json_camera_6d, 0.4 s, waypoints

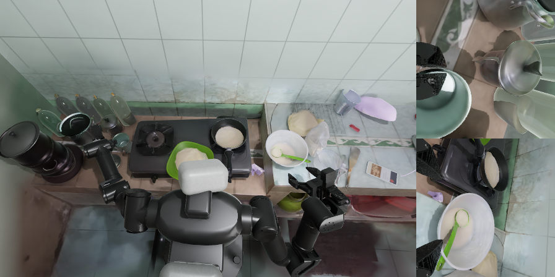R 426 152 1063, -28 -41 87, 94 -29 17, 92. L -629 27 1466, -9 -11 99, 96 -29 5, 6. Camera 1395, 0 -48 -88
{"right": {"position": [0.426, 0.152, 1.063], "rotation": [-0.182, -0.866, -0.466, 0.942, -0.289, 0.169], "gripper": 0.092}, "left": {"position": [-0.629, 0.027, 1.466], "rotation": [-0.283, -0.951, -0.127, 0.955, -0.292, 0.054], "gripper": 0.006}}

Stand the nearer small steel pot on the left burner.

{"right": {"position": [0.426, 0.152, 1.063], "rotation": [-0.182, -0.866, -0.466, 0.942, -0.289, 0.169], "gripper": 0.092}, "left": {"position": [-0.630, -0.033, 1.347], "rotation": [-0.281, -0.951, -0.128, 0.955, -0.290, 0.055], "gripper": 0.000}}
